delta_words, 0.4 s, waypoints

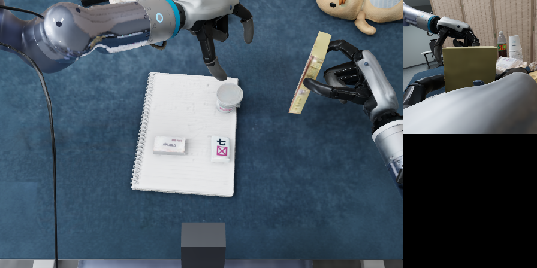R 191 540 397, -93 -1 37, 36 19 91, 63, tips 15 77 129, 17 128 151, -9 77 97, -18 85 78, -40 99 85. L 54 519 416, 50 79 -34, 47 8 88, 81, tips -18 74 127, -8 145 142, 9 86 83, 29 82 78, 45 94 67. Camera 705, 1 89 46, 100 -1 0

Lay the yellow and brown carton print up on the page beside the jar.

R left 27 up 16 near 3 tipaway 1 ccw 4 tipleft 16 close 44t500500500 L right 2 up 27 near 5 tipnear 9 ccw 13 tipright 5 open 8t500499500i500501500
